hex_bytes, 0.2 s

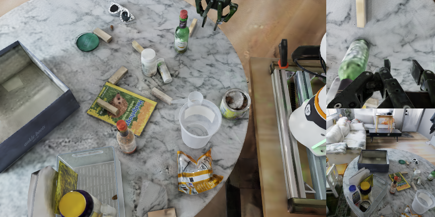R 152 700 663, -13 97 -21, 93 4 -36, 34. Camera 816, 0 89 45, 100 0 0

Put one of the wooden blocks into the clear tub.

93974D7F080070C83A983
